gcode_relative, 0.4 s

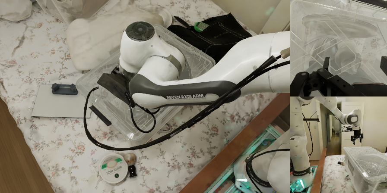R 525 236 341, 12 10 -99, 94 29 15, 83. Camera 186 427 1069, 35 -29 -89, -64 -77 -1

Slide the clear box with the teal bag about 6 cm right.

G91 G1 X5.6 Y98.8 Z-28.0 A-3.5 B2.8 C-4.9 S87.6
